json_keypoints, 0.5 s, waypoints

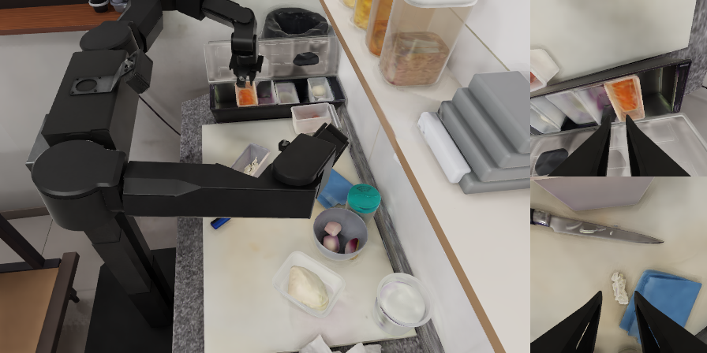R 447 44 87, -21 22 -95, 67 74 2, 40. L 330 415 180, 4 17 -98, -96 27 0, 19. Camera 266 -625 922, 7 64 -77, 99 -12 0
{"right": {"points": [473.2, 17.6, 201.2, 427.1, 21.2, 86.4, 467.7, 66.1, 87.4]}, "left": {"points": [324.9, 395.3, 298.7, 311.6, 420.5, 180.5, 348.8, 410.2, 180.5]}}

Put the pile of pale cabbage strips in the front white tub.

{"right": {"points": [481.7, 13.2, 164.8, 436.2, 13.5, 49.6, 476.9, 58.8, 49.8]}, "left": {"points": [324.8, 395.0, 298.6, 311.0, 420.4, 180.5, 349.3, 409.8, 180.4]}}
